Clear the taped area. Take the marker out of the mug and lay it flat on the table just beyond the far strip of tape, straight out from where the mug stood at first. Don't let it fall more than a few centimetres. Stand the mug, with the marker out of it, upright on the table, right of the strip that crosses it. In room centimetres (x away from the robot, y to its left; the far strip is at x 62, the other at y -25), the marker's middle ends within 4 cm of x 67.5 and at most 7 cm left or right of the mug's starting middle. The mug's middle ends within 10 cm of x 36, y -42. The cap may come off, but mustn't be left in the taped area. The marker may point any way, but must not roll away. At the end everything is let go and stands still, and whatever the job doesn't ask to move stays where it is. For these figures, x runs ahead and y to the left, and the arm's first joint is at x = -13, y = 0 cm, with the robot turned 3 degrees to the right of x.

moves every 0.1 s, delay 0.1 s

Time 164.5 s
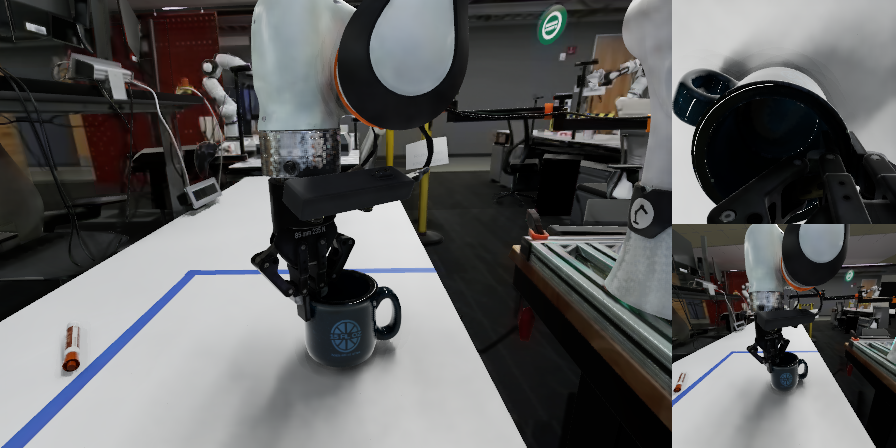C517 R489558350499600501418499443013e563405351

R505468499
R506477498
R508485497
R509489497
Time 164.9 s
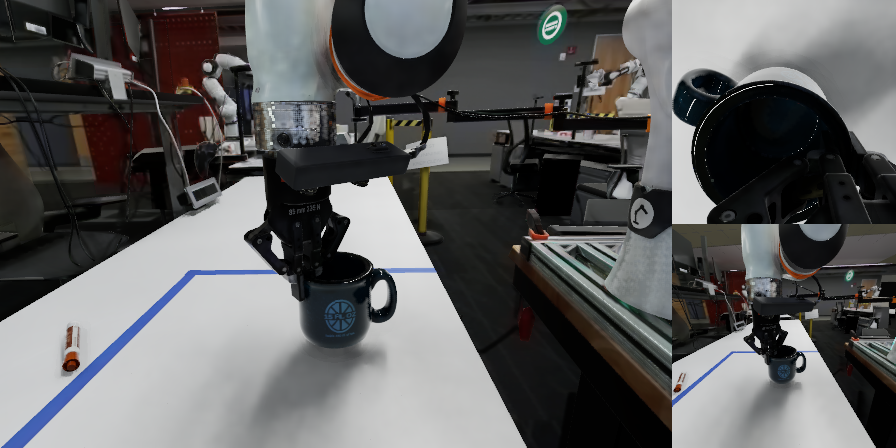C517 R488554350499600501418499443013e567403351

R509490497
R507490497
R505491497
R503494497
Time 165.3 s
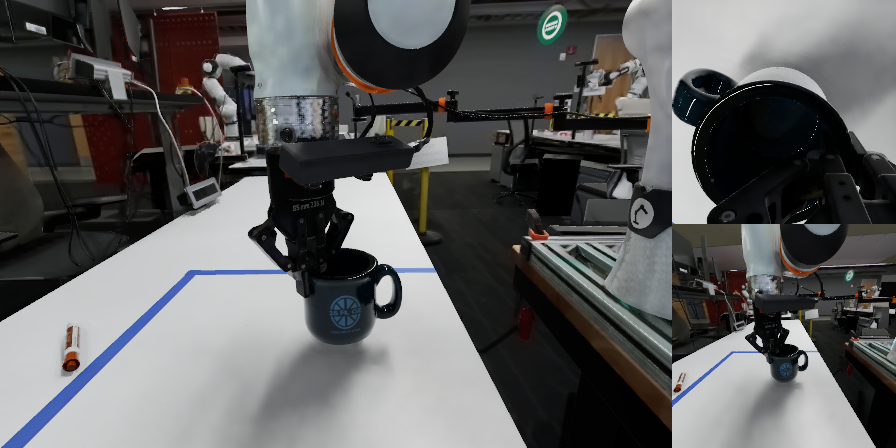C517 R490552349500600501417500444013e569402351

R501497498
hold
R499502501
R499502501
